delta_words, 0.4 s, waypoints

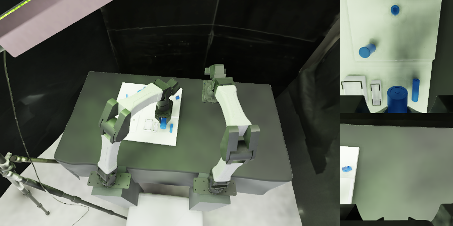R 204 780 538, 2 87 50, 100 1 -6, 40. L -28 859 463, 4 100 7, 99 -3 -13, 29. Camera 932, 1 86 52, 100 -1 0

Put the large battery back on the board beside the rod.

R right 0 close 1 L right 3 down 22 away 2 tipaway 1 close 29
